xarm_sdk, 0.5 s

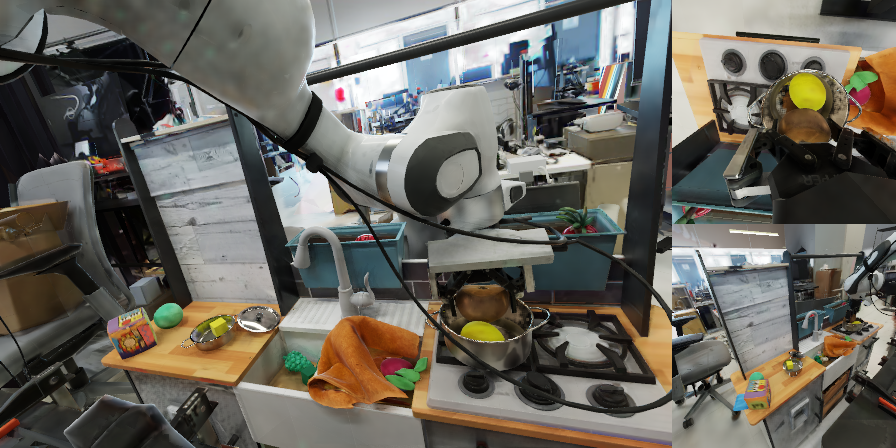R 673 -390 195, 10 -5 -99, -13 99 -6, 84. Camera 188 -407 537, 85 42 -31, 38 -90 -20
arm.set_servo_cartesian([673.0, -390.1, 195.3, -176.4, 5.5, -172.0])
arm.set_gripper_position(802)

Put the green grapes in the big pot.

arm.set_servo_cartesian([659.0, -373.1, 269.3, -176.9, 5.2, -175.7])
arm.set_gripper_position(801)
